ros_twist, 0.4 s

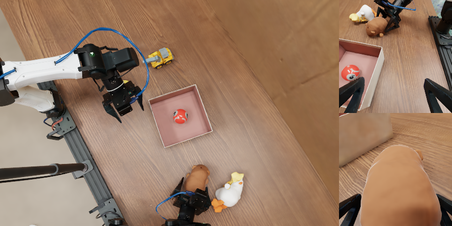R 319 -261 39, 65 57 -51, 61 -78 -10, 93. L 249 61 215, -1 -80 -60, -100 0 3, 79. Camera 282 -126 1129, 8 14 -99, 87 -49 1

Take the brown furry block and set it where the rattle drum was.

right_twist: {linear: {x: 0.000, y: 0.000, z: 0.000}, angular: {x: 0.00, y: 0.00, z: 0.00}}
right_gripper: {position: 0.051}
left_twist: {linear: {x: 0.000, y: 0.000, z: -0.003}, angular: {x: 0.00, y: 0.03, z: -0.01}}
left_gripper: {position: 0.080}
